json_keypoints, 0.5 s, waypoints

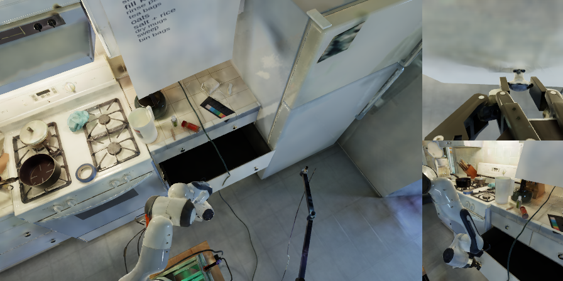R 423 -358 -356, 55 4 -84, 6 -100 0, 32. Camera -61 -250 1436, 42 -20 -89, -43 -90 0
{"arm": {"points": [357.3, -362.1, -255.1, 421.4, -332.0, -355.4, 424.5, -383.6, -355.6]}}

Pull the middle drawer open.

{"arm": {"points": [341.7, -359.1, -252.1, 402.0, -319.0, -354.3, 406.9, -390.4, -354.4]}}
